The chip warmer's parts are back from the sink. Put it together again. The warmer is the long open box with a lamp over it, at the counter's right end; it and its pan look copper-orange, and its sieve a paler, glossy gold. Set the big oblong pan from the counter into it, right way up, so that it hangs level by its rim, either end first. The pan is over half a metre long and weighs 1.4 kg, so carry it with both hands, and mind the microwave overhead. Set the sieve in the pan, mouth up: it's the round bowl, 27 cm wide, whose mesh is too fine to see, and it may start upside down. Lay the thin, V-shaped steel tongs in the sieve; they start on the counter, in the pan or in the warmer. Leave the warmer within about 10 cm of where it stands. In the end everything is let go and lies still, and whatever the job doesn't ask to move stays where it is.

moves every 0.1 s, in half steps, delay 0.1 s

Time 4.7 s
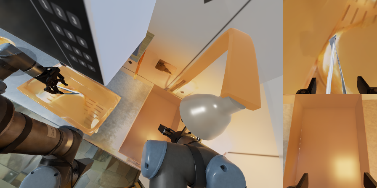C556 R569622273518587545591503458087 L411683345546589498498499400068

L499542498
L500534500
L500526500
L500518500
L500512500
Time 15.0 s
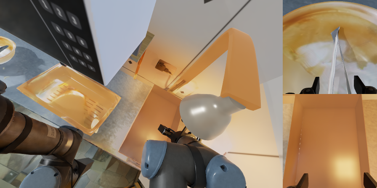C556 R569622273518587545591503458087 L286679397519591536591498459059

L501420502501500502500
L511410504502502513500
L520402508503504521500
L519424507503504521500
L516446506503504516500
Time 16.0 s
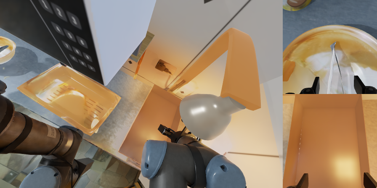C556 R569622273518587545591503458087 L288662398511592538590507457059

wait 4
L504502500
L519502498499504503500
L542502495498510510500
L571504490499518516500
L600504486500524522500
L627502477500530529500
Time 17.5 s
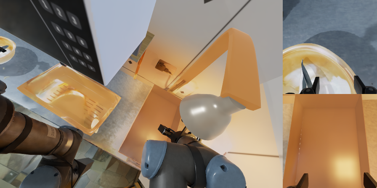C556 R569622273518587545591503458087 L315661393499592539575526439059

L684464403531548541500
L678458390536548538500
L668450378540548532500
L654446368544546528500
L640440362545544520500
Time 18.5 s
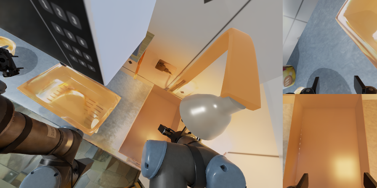C556 R569622273518587545591503458087 L360646359500568574530570435059

L537458400528524493500
L526466419523520493500
L516476441517514494500
L509486463510510497500
L503492479506506499500
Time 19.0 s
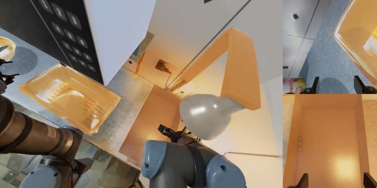C556 R569622273518587545591503458087 L366640344512556582525579443059

L501498488
L499500494
hold
hold
hold
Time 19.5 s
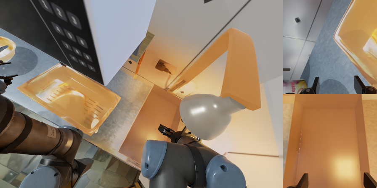C556 R569622273518587545591503458087 L367639342513554583524579444059

L506506495
L524516482501506502500
L552534460503514505500
L577552430504524509500
L596568399509532514500
L602580369513538514500
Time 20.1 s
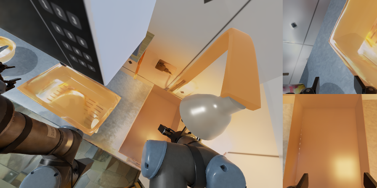C556 R569622273518587545591503458087 L373643337517554583518581444059

L596586350518542514500
L580584342519542513500
L561574353520540508500
L539556382516532506500
L524538420512520503500
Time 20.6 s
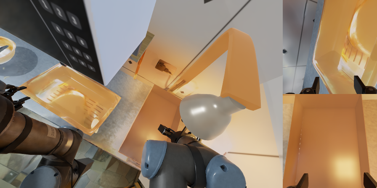C556 R569622273518587545591503458087 L386655315531548582501586449059

L512522452507512501500
L506512475503506501500
L504506489
L503502496
hold
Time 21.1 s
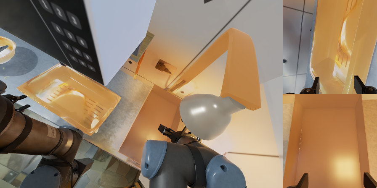C556 R569622273518587545591503458087 L387658309535546582498588452059

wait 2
R477530531506490508500
R428584586519476522500
R401608612525468530500
R410596599524472526500
R434568570516480519500
R462538541510488511500
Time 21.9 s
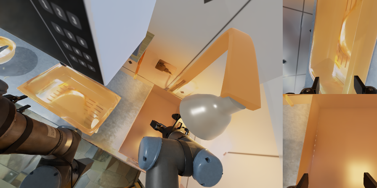C556 R559633284504584554594516470087 L388658309535546581498587451059

R481520520505494506500
R490510511
R495504504
R496502502
hold
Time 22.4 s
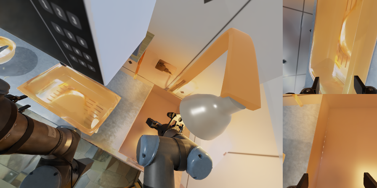C556 R556636287500583556594519473087 L388658309535546581498587451059

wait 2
R497502508499496498500
R484510536499486498500
R460522579499470498500
R428538628497450499500
R390554673496430497500
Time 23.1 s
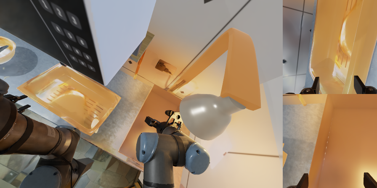C556 R553638293495583556596519480087 L387658309535546581498587452059

R352566709498412496500
R373554670498426496500
R341562682499416498500
R308570687501408497500
R340558648501426497500
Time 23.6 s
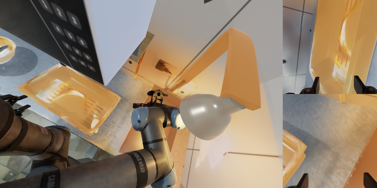C556 R535646318476583550597518516087 L387658309535546581498587452059

R303566654502416499500
R277572649502410499500
R318558616502428499500
R294564612502422499500
R287564597502422499500
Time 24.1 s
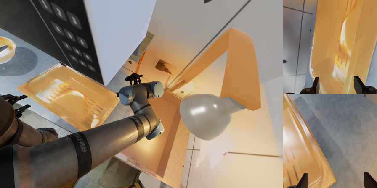C556 R503657342456583534579517559087 L387658309535546581498587452059

R282564587502422499500
R297558571502430499500
R340546550502446499500
R393530531502464499500
R437518517500478500500
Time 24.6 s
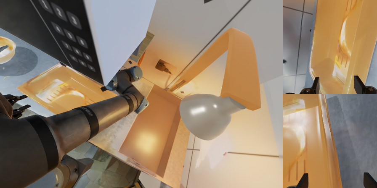C556 R476665353447583519556517581087 L387658309535546581498587452059

R469508508500488500500
R487504504
R495502503
hold
hold
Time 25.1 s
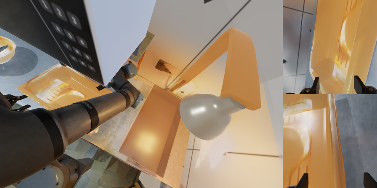C556 R470666354446583515550517585087 L387658309535546581498587452059

hold
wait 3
R498508501502500499467 L502510504504500505515
R496514502501498497467 L503522510509500509515
R492522502501498497467 L504532513512500512515
R489530501 L506538517516498515515
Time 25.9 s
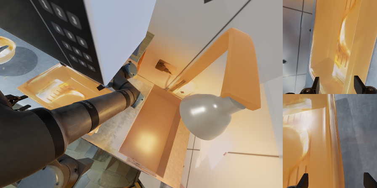C556 R470667355446583515549516586077 L388660310534545582496588453067

R489530501501496497477 L506538517516498515507
R489530501501496497491 L506538517517498516500
R489530501 L506538517515500517500
R489528501500496496500 L503536516515500517500
R491526500 L503534516514500515500
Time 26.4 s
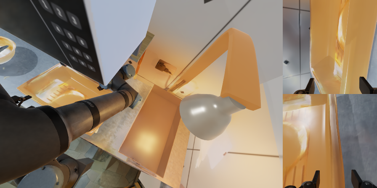C556 R468671355447584515548515587054 L389666312530541586488591460074

R491524500 L502530514514500515500
R493520499499496498500 L502526514512498512500
R493518499 L503522510509498509500
R493516499 L503518510505498506500
R494512501 L501512506
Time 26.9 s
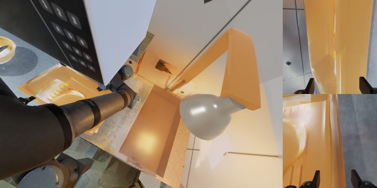C556 R468674355448585514547514587054 L389670314528538588483592466074

R496510500 L501508506
R496508500500500500460 L502504504503500501460
R497506499500500500460 L501502502502500499460
R497504499500500500460 L501502502502500499460
hold
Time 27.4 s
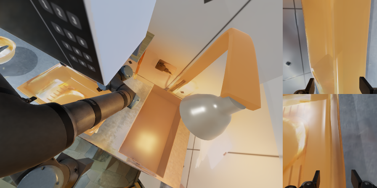C556 R467675355448585514546514588049 L389671315527538589482592466069

R497502499500500500460 L500500500500500500460
R499500498500500500467 L500500500500500500460
R499500498500500500467 L500500500500500500466
R499500498500500500467 L500500500500500500466
L500498500500500500472
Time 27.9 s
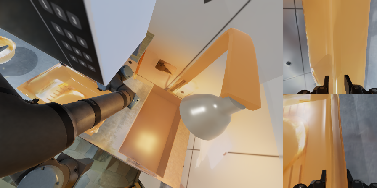C556 R467676355449585514546514587033 L389671315527537589482593467016

L500500500500500500484
L500500500498500501490
L500500500498500501490
L500500500500500500490
hold
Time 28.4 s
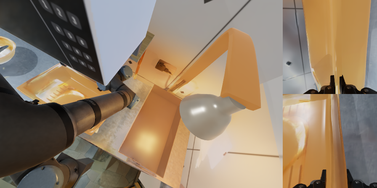C556 R467676355449585514546514587033 L389671315527537589482592467010

hold
hold
hold
R500486500 L500488500
R500474500 L500476500
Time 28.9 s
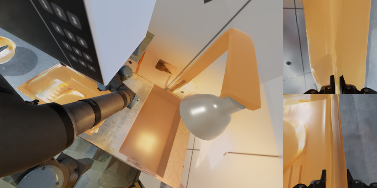C556 R467676355449585514546514587033 L389671315527537589482593467010

R500462500 L500464500
R500450500 L500454500
R500458500 L500462500
R500470500 L500472500
R500480500 L500482500
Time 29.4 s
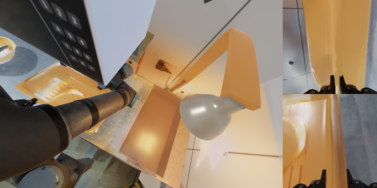C556 R467671355449585513546514587033 L389666315527537589482592467010

R500488500 L500490500
R500492500 L500494500
R500494500 L500496500
R500494500
R500494500
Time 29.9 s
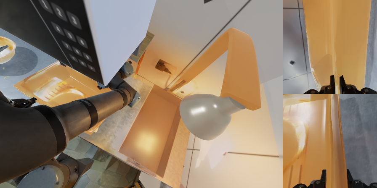C556 R467670355449585513546514587033 L389665315527537589482592467010

R505492502501504502490 L503494507500504500490
R512492503501506502490 L505490515501506502490
R520490504499508503490 L509484523499508503490
R524488504500510504490 L511482528500510504490
R527486505500512504490 L514480533500512504490
R529486506500512504490 L514478538502512504490
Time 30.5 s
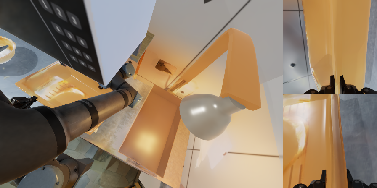C556 R469669355448584515549515586033 L390663318529538588479592467011

R531486505502514504490 L515478540502512504490
R532486507502514504490 L515478541501512502490
R527488505502512504490 L514482533501510502490
R527486505502512504490 L515482535501512502490
R527484505501512502490 L515480535503512501490
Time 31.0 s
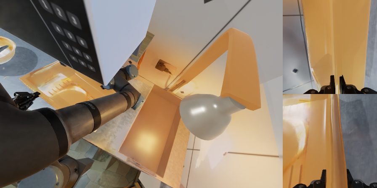C556 R473668356448583518554516583033 L392661323534539586476592468011

R527482505501510502490 L514480533503512501490
R527482505501512502490 L515480535503512501490
R527480505503512501490 L515478537503512501490
R527480505503512501490 L515480537503512501490
R527480505503512501490 L516478539503512501490
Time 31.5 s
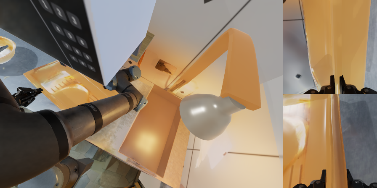C556 R477666356448583522559516579033 L394658329539538584472592471010

R529478504504512503490 L519478540503512501490
R527480505503512501490 L517480536502512499490
R526480503503512501490 L517480536502512499490
R526480503503512501490 L516480539502512499490
R521480503503512501490 L514480533502510499490
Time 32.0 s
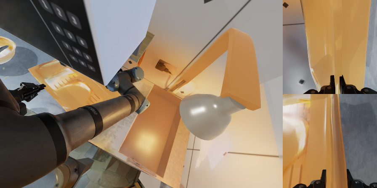C556 R481664357449582525563516576033 L397656334543538582470592473010

R521480503503512501490 L515480535503512501490
R521480501503512501490 L515478535503512501490
R518482500503510501490 L513482532503510501490
R518482500501512502490 L514480533502512499490
R520480499501512502490 L513480536500512500490
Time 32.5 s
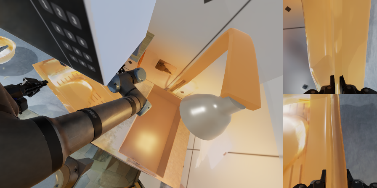C556 R485662357450582530568516572033 L399653339548538579468592476010

R515482499501510502490 L511484528500510500490
R516482497501512502490 L510482531500512500490
R516480497503512501490 L511482532500514500490
R512484497503510501490 L508486527502510499490
R512484497503512501490 L509484529503512501490
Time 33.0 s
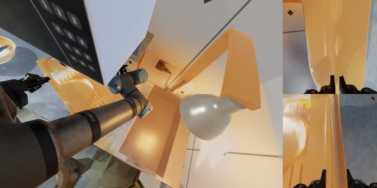C556 R487660356451581532572516568033 L400651344552538576467591477010

R513482494501512502490 L510482531503512501490
R512482492501514502490 L509480533501514502490
R511480490500516500490 L510478535500516500490
R510480489500516500490 L508478536500516500490
R509480487500518500490 L508478536500518500490
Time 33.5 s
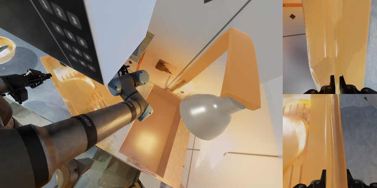C556 R489658355454581536577516562033 L402648349558538572465591480010

R506482484499518503490 L508478536498518501490
R505482482499518503490 L506478535498518501490
R502482481499518503490 L506478535498518501490
R501482479499518503490 L505478533498518501490
R501486484498514501490 L503484525498514501490
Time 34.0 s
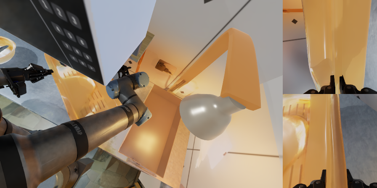C556 R490656352457581539582518555033 L403646354564540566462591482010

R498486483498514501490 L503484525498514501490
R498486481498514501490 L502484523498514501490
R498488483498512501490 L503486521500514500490
R498488481498512501490 L503486521500514500490
R497488479498512501490 L503486521500514500490
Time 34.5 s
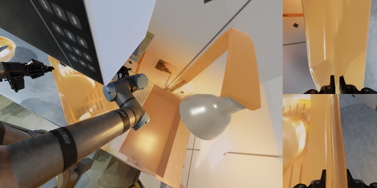C556 R490655350459581541585519549033 L403644357568541561461590483010

R495488480498512501490 L503486521498514501490
R497488484498512501490 L503488516498510501490
R495490485498510501490 L503488516498510501490
R496490487498510501490 L504490513500510500490
R496490487498510501490 L503490512500510500490
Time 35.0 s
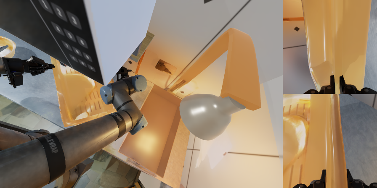C556 R490654347461582542588520543033 L403643360571542557459590485010

R496490487498508501490 L503490512500510500490
R496490487500508500490 L504490509500508500490
R497492488500508500490 L504492509500508500490
R497492490 L503492507500506500490
R497494493 L503494507
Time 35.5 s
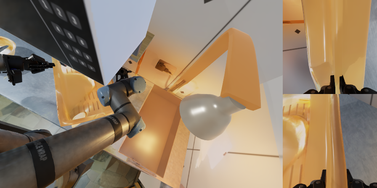C556 R489653345463582543590520539033 L403642362573542553458590486010

R497494493 L503494505500506500490
R497494493500504500490 L503494505
R497494493 L503494505
R497492493500504500490 L504494505500506500490
R497492493 L504494505
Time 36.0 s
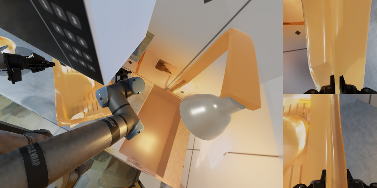C556 R489652344464582544591520537033 L403641363574543551458590486010

R497492493500504500490 L505494506
R497494493500504500490 L504494505500506500490
R497494493500504500490 L503494505
R497494493500504500490 L503494505
R497494493500504500490 L504494505500506500490
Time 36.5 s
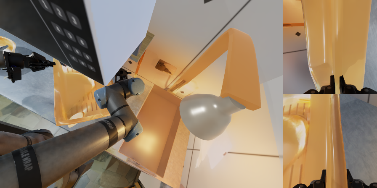C556 R489652343464582544591520535033 L404641364575543550457590487010

R497494495 L504494505
R498494496 L504494503
R499494498 L504496503
R497494499 L503496501
R497496499 L503496501
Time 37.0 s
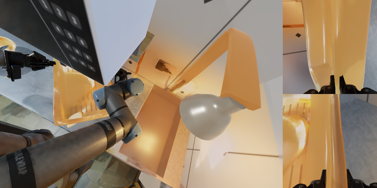C556 R489652342465582545592520534033 L404641364576543548457589487010

R497496499
R498496501
R498496501
R498496501
R497496495497504504490 L503496505497504499490
R496496491495508503490 L503496510494508501490
R494496483491510504490 L504494513492510502490
R492494479491514504490 L506494517490514503490
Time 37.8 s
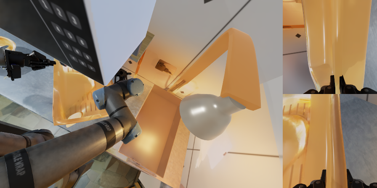C556 R488651341465583544592522532033 L404640365577544546457589486010

R492492473488516503490 L508494521490516503490
R490492469490518503490 L509492524490518503490
R490488465492522502490 L516492528492522502490
R490486460494524501490 L519492531494524501490
R492486464496522500490 L520492528496524500490
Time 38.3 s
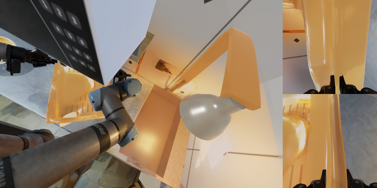C556 R487651337468585542594525523033 L405640368580548537454588486010

R493484461499524498490 L525492528499524498490
R494484461501524497490 L528492526503526496490
R495482458505526496490 L531490527505526496490
R495484467505520496490 L526492521505522496490
R498484468506520495490 L530490521506522495490
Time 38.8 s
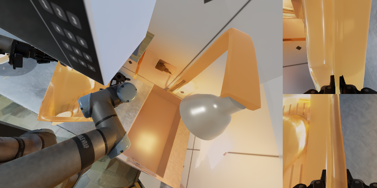C556 R486649330475585546597524509033 L409639372585547526454588492010

R499484470508520494490 L532488520506522495490
R500484467508522494490 L536486520508522494490
R501484469509520496490 L535488518508520494490
R503484470509520496490 L539486517508520494490
R505484469507520497490 L541486516506520495490
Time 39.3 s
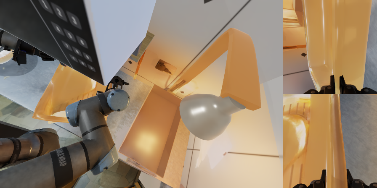C556 R486647326481584551598521501033 L413637375588544519455589499010

R507484468506520495490 L544486514506520495490
R507484468506520495490 L546484513506522495490
R507486472506518495490 L539486512505518497490
R508484474505516496490 L540486510505518497490
R510484475503516496490 L542488509504516498490
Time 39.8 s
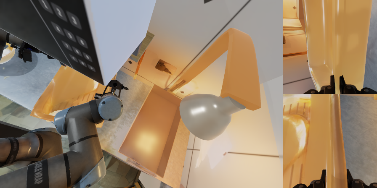C556 R487645321488583555598519491033 L419635377590542511458590506010

R512482474503516496490 L545488510503516496490
R512482474501516497490 L546488509501518497490
R510484475502516499490 L544490508501516497490
R513484476499516498490 L546490507499516498490
R513482476499516498490 L547490506499516498490
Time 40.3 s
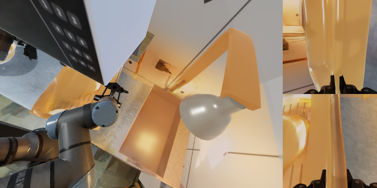C556 R488643317494582556597518484033 L425634379591540504460591510010

R515482475497514499490 L549492505499514498490
R517482474497514499490 L551492504497516499490
R516482477497512499490 L546492504497514499490
R518480478499512498490 L547492502497514499490
R518480478499512498490 L547492502497512499490
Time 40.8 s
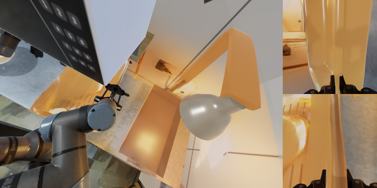C556 R491641313499583555595518476033 L433633380592540496461591512010

R518480478499512498490 L549494501497512499490
R520480477497512499490 L551494500497512499490
R519482480497512499490 L547496502497512499490
R520482482497512499490 L547496500499512498490
R522482481499512498490 L548496499499512498490
